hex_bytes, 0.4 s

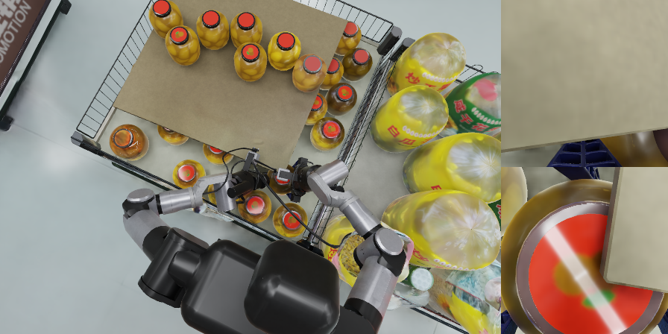R 157 1285 170, -36 93 8, 21 -1 98, 103. L 63 1291 199, 55 75 37, 83 -43 -35, 0. Camera 1367, 0 99 17, 100 0 0

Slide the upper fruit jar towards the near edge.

78D7F27D17FE7657F20007FB87E82B7F185A800FFF
